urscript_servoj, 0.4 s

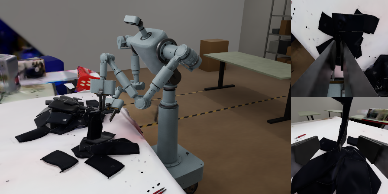R joints 126 -99 -115 -93 23 33 -33, 562 92 207, 70 63 -35, 67 -74 0, 88. L joints -159 -103 142 -104 -8 137 -99, 599 161 311, 18 16 -97, 68 -74 0, 8. Base. Head 0 66. Camera 1133 1533 912, -49 -80 -34, -85 53 0
servoj([2.1986, -1.7342, -2.0078, -1.6151, 0.4097, 0.5761, -0.5818]) # right
rq_move(1) # right
servoj([-2.7816, -1.8002, 2.4711, -1.8152, -0.1444, 2.3826, -1.7206]) # left
rq_move(230) # left
set_base([0.000, 0.000, 0.0000])
set_head([0.0011, 1.1518])

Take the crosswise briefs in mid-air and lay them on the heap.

servoj([2.2524, -1.7460, -2.0210, -1.5999, 0.3702, 0.5981, -0.5094]) # right
rq_move(34) # right
rq_move(255) # left
set_head([0.0001, 1.1498])
